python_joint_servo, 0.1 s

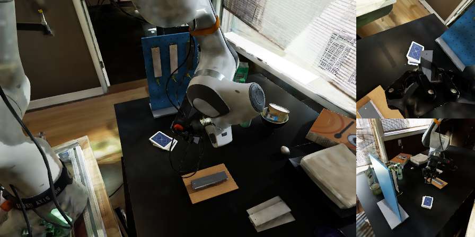R joints -13 23 2 -132 45 123 -1, 433 50 122, -18 66 -73, 75 58 33, 30. Camera 160 -400 626, 37 66 -65, 86 -51 -2
arm.servo_j([-0.227, 0.395, 0.037, -2.307, 0.790, 2.145, -0.012])
arm.gripper.move(0.030)

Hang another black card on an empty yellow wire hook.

arm.servo_j([-0.247, 0.434, 0.074, -2.282, 0.922, 2.054, 0.049])
arm.gripper.move(0.000)
